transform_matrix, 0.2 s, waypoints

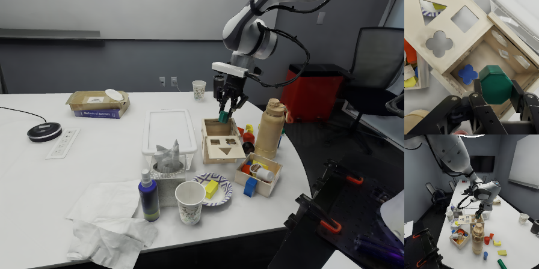R 612 -99 196, -3 38 -92, 100 5 -1, 38. Camera 160 535 605, 56 -62 -56, -72 -69 4
matrix: -0.039 0.999 -0.026 0.612 0.924 0.046 0.380 -0.099 0.381 -0.009 -0.925 0.196; gripper: 0.038

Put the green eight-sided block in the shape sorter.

matrix: -0.036 0.999 -0.013 0.613 0.924 0.038 0.380 -0.080 0.380 0.002 -0.925 0.153; gripper: 0.000
